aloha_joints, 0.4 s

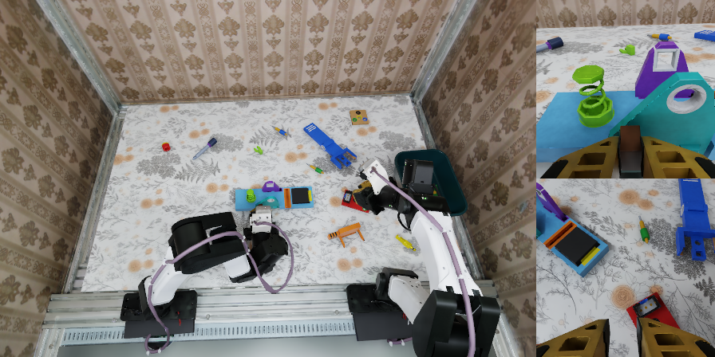R joints -12 58 37 -34 -36 -39, 263 -252 149, 56 49 -67, 65 -76 -1, 19. L joints -74 124 36 60 -69 -27, 264 25 36, 98 2 -18, 2 -100 0, 13. Camera -138 -9 939, 49 1 -87, -3 -100 -2
[-1.284, 2.168, 0.624, 1.041, -1.208, -0.466, 0.14, -0.204, 1.009, 0.643, -0.587, -0.621, -0.674, 0.21]

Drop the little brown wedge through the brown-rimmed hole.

[-1.282, 2.177, 0.622, 1.053, -1.205, -0.461, 0.00, -0.204, 1.009, 0.643, -0.587, -0.621, -0.674, 0.20]
